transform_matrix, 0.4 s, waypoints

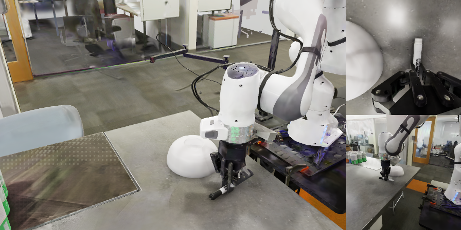R 526 132 15, 0 -1 -100, -13 99 -1, 15. Camera 984 602 582, -45 -76 -47, -86 51 0
matrix: -0.992 -0.130 0.000 0.526 -0.130 0.991 -0.007 0.132 0.001 -0.007 -1.000 0.015; gripper: 0.015

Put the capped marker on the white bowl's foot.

matrix: -0.991 -0.136 -0.004 0.525 -0.136 0.991 -0.008 0.125 0.005 -0.007 -1.000 0.088; gripper: 0.000
